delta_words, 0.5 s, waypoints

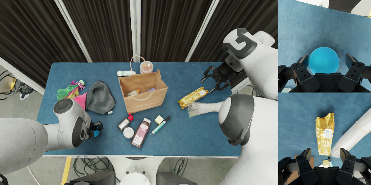R 360 770 366, -49 82 -30, 52 -1 -86, 62. L -269 850 131, 4 99 -14, -97 1 -24, 78. Camera 885, -2 92 39, 100 2 0

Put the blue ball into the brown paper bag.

R right 0 close 1 L right 6 away 5 tipaway 0
